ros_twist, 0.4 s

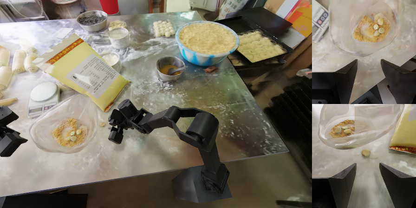R 303 -42 36, 29 78 -56, 94 -34 1, 45. L 228 258 170, 16 -14 -98, -64 -77 0, 46. Camera -17 -216 664, 54 -8 -84, -14 -99 0

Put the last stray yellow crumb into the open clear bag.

right_twist: {linear: {x: 0.023, y: 0.067, z: -0.022}, angular: {x: 0.00, y: 0.00, z: 0.00}}
right_gripper: {position: 0.046}
left_twist: {linear: {x: 0.000, y: 0.000, z: 0.000}, angular: {x: 0.00, y: 0.00, z: 0.00}}
left_gripper: {position: 0.046}
